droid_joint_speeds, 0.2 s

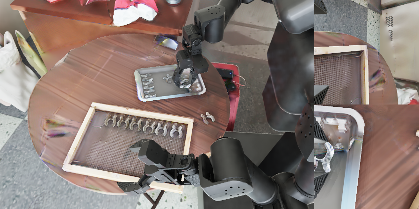R joints -19 -70 51 -140 31 44 83, 289 -242 25, 0 0 -100, 93 37 0, 51. L joints 3 8 5 -146 -1 82 -17, 480 222 133, 80 -14 -59, -17 -99 2, 108. Camera 347 520 846, 5 -61 -79, -100 -8 0

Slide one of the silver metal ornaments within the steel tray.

[0.16, -0.28, -0.15, -0.20, -0.24, 0.19, -0.23, 0.63, 0.00, 0.00, 0.00, 0.00, 0.00, 0.00, 0.00, 0.00]
